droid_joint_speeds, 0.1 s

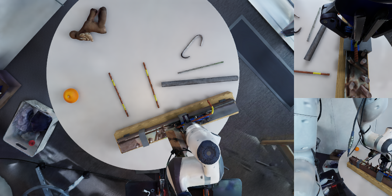R joints -2 16 8 -134 -4 150 75, 516 56 148, 0 0 -100, -91 -41 0, 8. Camera 757 231 1100, -13 1 -99, 1 -100 -1

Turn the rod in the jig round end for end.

[0.02, -0.10, -0.01, -0.01, 0.04, -0.09, 0.20, 1.00]
